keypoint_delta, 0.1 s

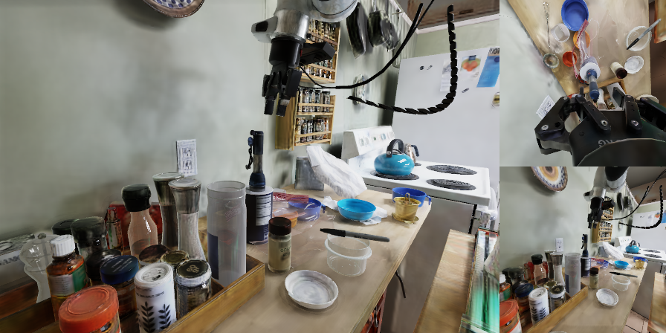R 61 -5 630, -17 98 -4, 40 3 -92, 60. Camera 330, 0 21 98, 100 0 0

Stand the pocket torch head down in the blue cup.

R475491496503502486506497498
